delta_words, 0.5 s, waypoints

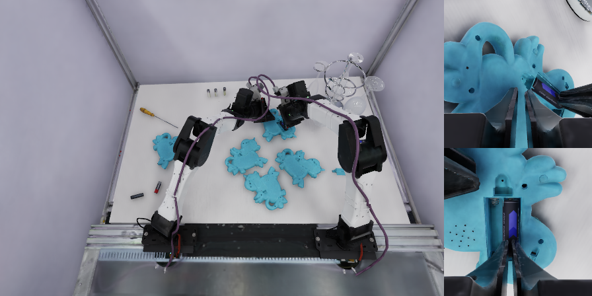R 215 888 601, -21 87 44, 91 1 41, 4. L 158 888 645, 78 44 43, 61 -66 -43, 7. Camera 934, -6 87 49, 100 6 0

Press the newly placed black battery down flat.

R right 2 up 7 near 5 tipnear 1 close 1 L left 7 down 28 near 9 tipnear 3 tipleft 3
